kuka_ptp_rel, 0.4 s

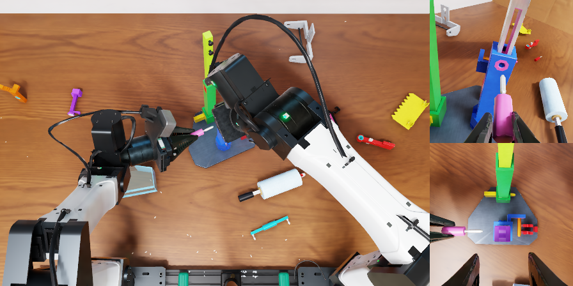R joints 44 96 96 -61 8 13, 323 6 262, 46 22 -86, 44 -90 0, 34. L joints -2 85 29 24 63 12, 309 91 162, 37 -90 -25, -87 -43 25, 13. Camera 29 36 909, 33 0 -94, 0 -100 0

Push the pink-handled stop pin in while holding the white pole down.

R: PTP_REL {A1 -0.37, A2 2.64, A3 -0.42, A4 2.27, A5 0.14, A6 0.07}
R: GRIP(33.7)
L: PTP_REL {A1 0.00, A2 0.00, A3 0.00, A4 0.00, A5 -0.05, A6 0.00}
L: GRIP(0.0)
